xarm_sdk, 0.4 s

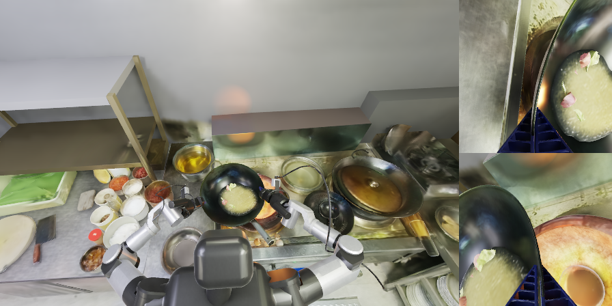R 553 -244 218, 86 33 -39, 15 -89 -42, 5. L 496 92 184, 57 -45 -69, 12 -78 61, 3. Camera -92 -43 1227, 68 -2 -73, -6 -100 -2
right.set_servo_cartesian([552.7, -243.7, 218.4, -133.0, -54.7, -31.4])
right.set_gripper_position(41)
left.set_servo_cartesian([496.2, 92.1, 184.4, 138.2, -23.1, 27.9])
left.set_gripper_position(26)

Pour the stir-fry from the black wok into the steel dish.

right.set_servo_cartesian([566.3, -128.6, 227.7, -125.6, -61.4, -26.6])
right.set_gripper_position(0)
left.set_servo_cartesian([447.3, 188.9, 182.2, 133.1, -29.6, 40.6])
left.set_gripper_position(0)
